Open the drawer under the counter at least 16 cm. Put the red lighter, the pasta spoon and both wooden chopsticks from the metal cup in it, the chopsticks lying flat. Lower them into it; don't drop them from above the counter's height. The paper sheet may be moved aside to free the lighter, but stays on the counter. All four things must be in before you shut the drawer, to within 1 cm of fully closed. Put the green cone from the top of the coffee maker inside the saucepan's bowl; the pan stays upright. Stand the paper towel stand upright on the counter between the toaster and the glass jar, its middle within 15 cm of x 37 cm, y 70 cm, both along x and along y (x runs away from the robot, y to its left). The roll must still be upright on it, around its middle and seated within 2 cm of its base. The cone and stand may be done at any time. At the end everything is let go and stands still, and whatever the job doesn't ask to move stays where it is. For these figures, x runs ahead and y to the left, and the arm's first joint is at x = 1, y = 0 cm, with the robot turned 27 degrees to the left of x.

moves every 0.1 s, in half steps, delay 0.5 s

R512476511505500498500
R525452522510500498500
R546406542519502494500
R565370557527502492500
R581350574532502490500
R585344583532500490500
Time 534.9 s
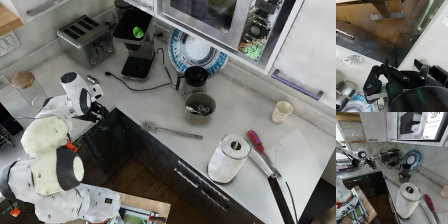C556 R408769426510599510404507528087e413662307

R587352597533500488500
R586360608533500488500
R585370619532500490500
R584378629531500489500
R583382638531500489500
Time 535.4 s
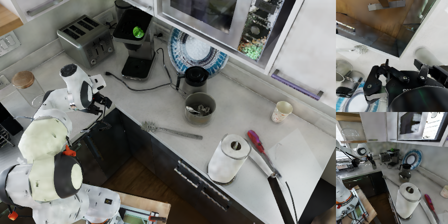C556 R416752435513596523405505532087e413662304

R582386645531500489500
R582388649530500491500
R584386650531502492500
R584386650531502492500
R584386650532502490500
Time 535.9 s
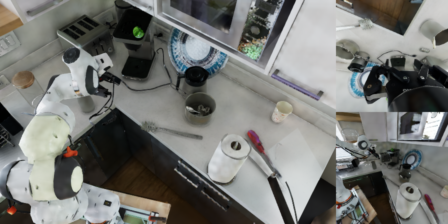C556 R431726453519588543406503534087e414662306

R576394639529502492500
R568404628526504493500
R554422605522504496500
R543438586518504496500
R529458558513502498500
